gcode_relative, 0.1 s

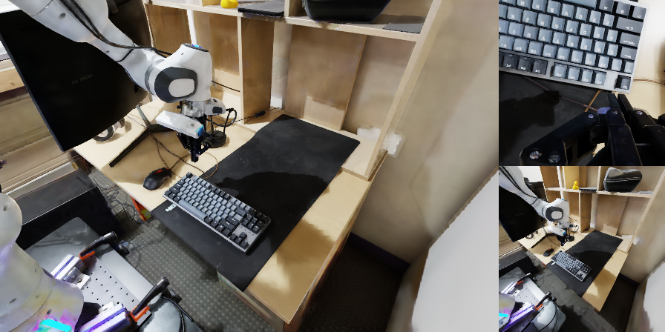R 517 52 125, -16 7 -99, -15 98 9, 6. Camera 104 -475 643, 61 44 -65, 58 -81 -1

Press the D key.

G91 G1 X-16.6 Y-7.8 Z-5.1 A-1.3 B4.1 C-1.9 S0.0
